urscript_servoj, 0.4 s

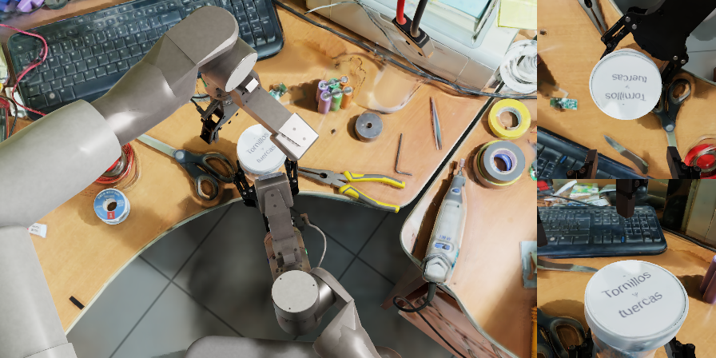R joints 5 0 -51 -79 13 11 -34, 464 89 40, 89 27 -37, 29 -96 0, 65. L joints -95 26 109 -71 -11 6 -75, 504 141 144, 0 1 -100, -81 59 0, 70. Camera 115 57 1264, 26 2 -97, 7 -100 0
servoj([0.0925, 0.0086, -0.8825, -1.3766, 0.2233, 0.1973, -0.5947]) # right
rq_move(18) # right
servoj([-1.6532, 0.4479, 1.9098, -1.2414, -0.1885, 0.1049, -1.3028]) # left
rq_move(0) # left

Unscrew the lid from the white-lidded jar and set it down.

servoj([0.0933, 0.0086, -0.8826, -1.3754, 0.2233, 0.1969, -0.5940]) # right
rq_move(166) # right
servoj([-1.6170, 0.4228, 1.9242, -1.2470, -0.1826, 0.1380, -1.2595]) # left
